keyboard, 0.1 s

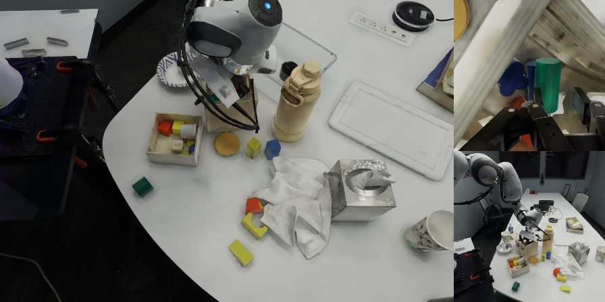R -15 655 538, -24 94 26, -65 -35 67, 38. Camera 745, 0 89 45, 100 0 0

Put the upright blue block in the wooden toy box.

> a3 r5 s2
